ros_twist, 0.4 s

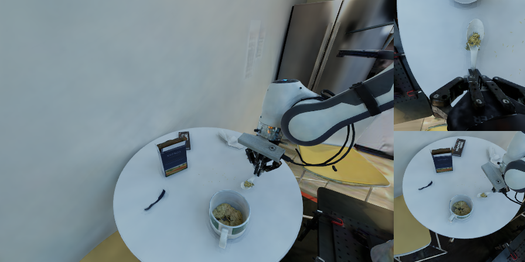R 460 -16 62, 3 11 -99, 96 -27 0, 10. Camera 427 467 532, 45 -71 -53, -86 -51 -3

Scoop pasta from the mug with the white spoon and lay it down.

twist: {linear: {x: -0.001, y: -0.004, z: -0.060}, angular: {x: 0.00, y: 0.01, z: 0.00}}
gripper: {position: 0.000}
